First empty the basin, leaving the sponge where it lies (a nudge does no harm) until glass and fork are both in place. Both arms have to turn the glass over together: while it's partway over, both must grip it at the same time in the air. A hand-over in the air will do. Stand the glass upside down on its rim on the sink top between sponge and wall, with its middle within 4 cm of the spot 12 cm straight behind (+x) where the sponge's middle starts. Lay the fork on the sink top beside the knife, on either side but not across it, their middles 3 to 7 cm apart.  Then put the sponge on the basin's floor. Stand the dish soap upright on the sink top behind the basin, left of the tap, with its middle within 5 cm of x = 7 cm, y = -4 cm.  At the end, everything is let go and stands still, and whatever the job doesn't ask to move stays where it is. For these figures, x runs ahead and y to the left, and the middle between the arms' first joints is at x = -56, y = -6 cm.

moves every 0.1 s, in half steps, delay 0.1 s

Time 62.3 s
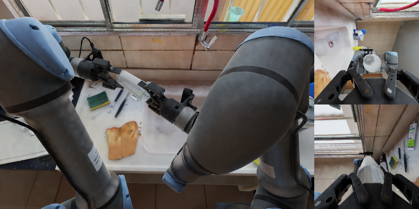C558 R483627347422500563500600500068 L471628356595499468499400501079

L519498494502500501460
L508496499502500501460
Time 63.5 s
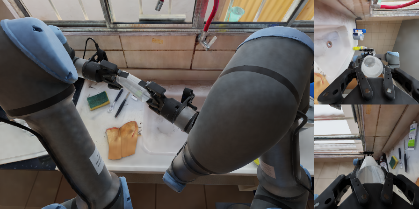C558 R483627347422499563500600501080 L474628355595500467500400500058

hold
hold
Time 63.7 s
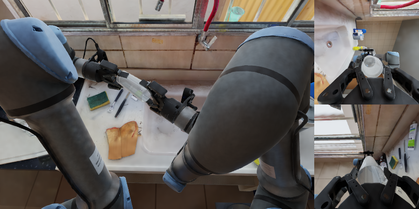C558 R483627347422500563500600500088 L474628355595500467500400500058

R509502491 L493500507
R519502484 L484500513
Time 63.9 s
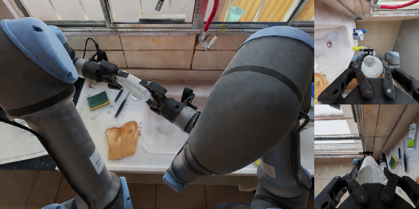C558 R483627347422500563500600500088 L474628355595500467500400500058

R545502464 L461502531504498505490
R565500453498502499500 L445504542506498509490
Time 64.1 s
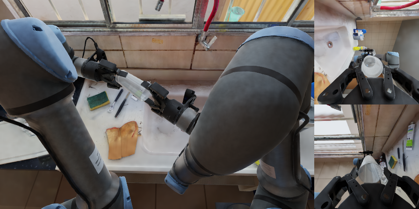C558 R485627345422500563500600500088 L472628357595500467500400500058

R589504460491512489500 L435514554516496526490
R597506478484520481500 L437524554521494539490
